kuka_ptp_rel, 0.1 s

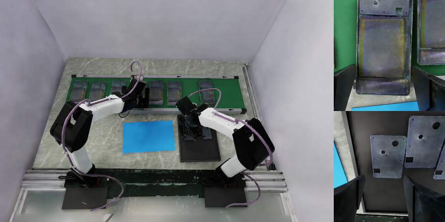R joints 36 87 50 -42 7 32, 209 -156 37, 21 2 -98, 6 -100 -1, 60. L joints -33 102 64 -13 -20 -22, 383 106 66, 68 -4 -73, -6 -100 0, 80. Camera -181 -15 962, 49 -3 -87, -1 -100 3

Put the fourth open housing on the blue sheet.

R: PTP_REL {A1 0.00, A2 -0.02, A3 -0.14, A4 0.13, A5 0.03, A6 0.07}
R: GRIP(60.5)
L: PTP_REL {A1 0.00, A2 0.28, A3 -0.18, A4 0.54, A5 -0.11, A6 0.10}
L: GRIP(61.7)
